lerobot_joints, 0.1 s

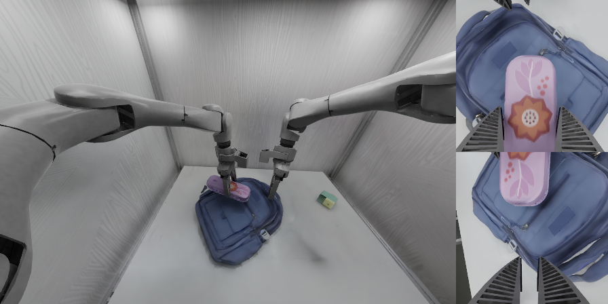R joints 65 -38 -133 -93 64 -49 60, 433 -176 178, -29 17 -94, 90 -28 -33, 25. L joints -49 27 107 -97 -31 42 -64, 478 7 174, -8 -13 -99, -93 36 3, 89. Base. Camera 45 26 675, 83 0 -55, -1 -100 0
{"right_j1.pos": 65.3, "right_j2.pos": -38.1, "right_j3.pos": -133.0, "right_j4.pos": -92.9, "right_j5.pos": 64.0, "right_j6.pos": -48.9, "right_j7.pos": 60.0, "right_grip.pos": 21, "left_j1.pos": -48.7, "left_j2.pos": 27.4, "left_j3.pos": 107.0, "left_j4.pos": -97.3, "left_j5.pos": -31.4, "left_j6.pos": 41.8, "left_j7.pos": -64.2, "left_grip.pos": 74, "forward.pos": 0.0, "left.pos": 0.0, "turn_left.pos": 0.0}

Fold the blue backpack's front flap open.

{"right_j1.pos": 65.3, "right_j2.pos": -38.1, "right_j3.pos": -133.0, "right_j4.pos": -92.9, "right_j5.pos": 64.0, "right_j6.pos": -48.9, "right_j7.pos": 60.0, "right_grip.pos": 23, "left_j1.pos": -48.7, "left_j2.pos": 27.4, "left_j3.pos": 107.0, "left_j4.pos": -97.3, "left_j5.pos": -31.4, "left_j6.pos": 41.8, "left_j7.pos": -64.2, "left_grip.pos": 69, "forward.pos": 3.2, "left.pos": 0.1, "turn_left.pos": -1.1}
